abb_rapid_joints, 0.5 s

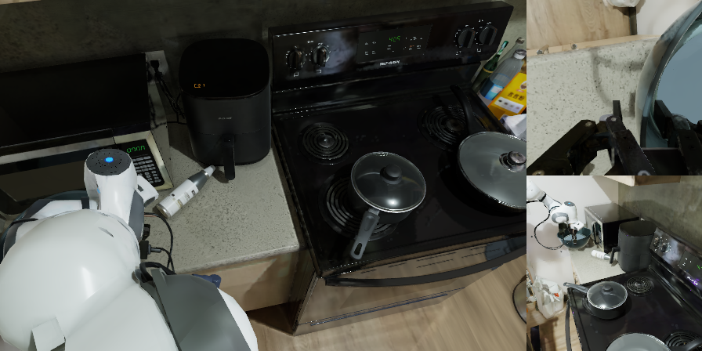R joints 24 17 -4 -123 28 146 7, 550 234 108, 4 27 -96, 14 95 27, 38. Camera 139 -34 887, 56 -13 -82, -23 -97 0
MoveAbsJ [24.0,17.2,-4.1,-123.2,28.0,145.5,7.2], vmax, fine, tool0;
g_MoveTo 37.9;

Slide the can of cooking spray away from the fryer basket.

MoveAbsJ [21.1,10.7,-7.4,-122.8,24.8,137.2,5.8], vmax, fine, tool0;
g_MoveTo 37.7;
